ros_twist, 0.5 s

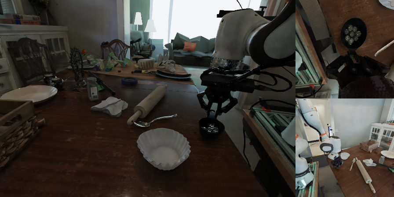R 318 -3 46, -1 1 -100, 99 -16 -1, 23. Camera 452 530 334, 19 -89 -42, -97 -23 5

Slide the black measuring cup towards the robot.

twist: {linear: {x: -0.001, y: 0.001, z: -0.020}, angular: {x: 0.00, y: 0.00, z: 0.00}}
gripper: {position: 0.000}
